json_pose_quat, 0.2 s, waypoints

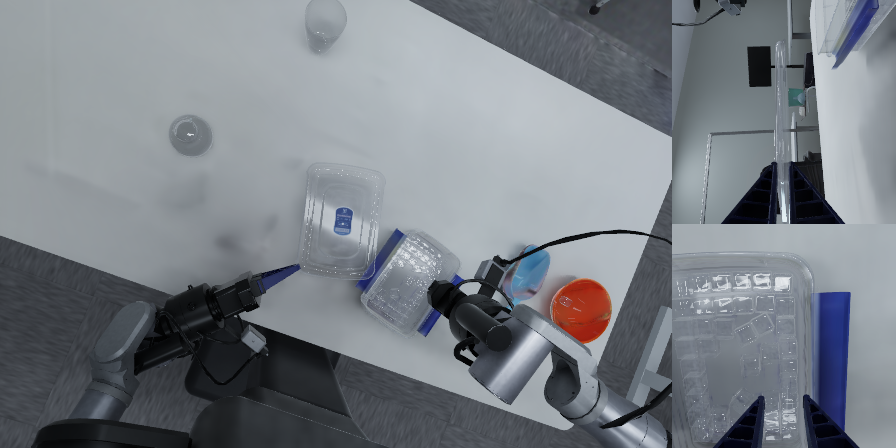R 257 -208 102, 14 -4 -99, -24 -97 1, 27. L 201 93 135, 68 -73 0, 0 0 -100, 10. Camera 278 172 852, 4 -16 -99, 39 -91 16
{"right": {"position": [0.257, -0.208, 0.102], "rotation": [0.013, 0.990, -0.122, 0.074], "gripper": 0.027}, "left": {"position": [0.201, 0.093, 0.135], "rotation": [0.259, -0.260, 0.658, -0.657], "gripper": 0.010}}

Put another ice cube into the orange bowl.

{"right": {"position": [0.249, -0.173, 0.103], "rotation": [0.009, 0.991, -0.114, 0.070]}, "left": {"position": [0.202, 0.092, 0.136], "rotation": [0.259, -0.260, 0.659, -0.657], "gripper": 0.000}}
